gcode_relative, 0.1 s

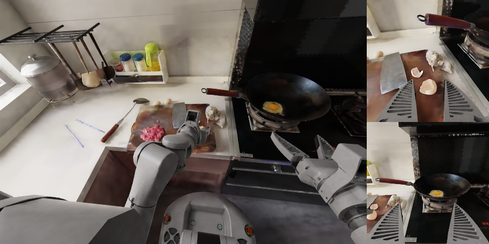R 350 -250 242, 94 2 -35, 0 -100 -4, 119. L 473 60 113, 75 -14 -64, -19 -98 0, 70. Base. Head 9 50. Camera 46 33 663, 63 15 -76, 13 -99 -9

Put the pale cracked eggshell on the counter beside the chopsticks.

T2 G91 G1 X4.0 Y-0.7 Z-12.1 A0.0 B0.0 C0.0 S70.3
